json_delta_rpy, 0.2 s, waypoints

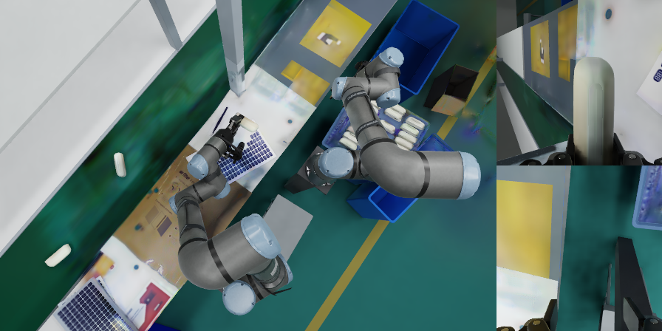R 130 -575 86, 17 28 -94, -97 -13 -22, 64. L 405 -229 148, 8 -86 -51, -5 51 -86, 34. Camera 159 39 1256, 9 -12 -99, -80 -60 0

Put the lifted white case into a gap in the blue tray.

{"right": {"position": {"x": 64.6, "y": 85.7, "z": 59.9}, "rotation": {"roll": -2.3, "pitch": -9.4, "yaw": 21.9}}, "left": {"position": {"x": -2.2, "y": -2.2, "z": 1.7}, "rotation": {"roll": -0.7, "pitch": 0.0, "yaw": 0.1}, "grip": 0.00}}
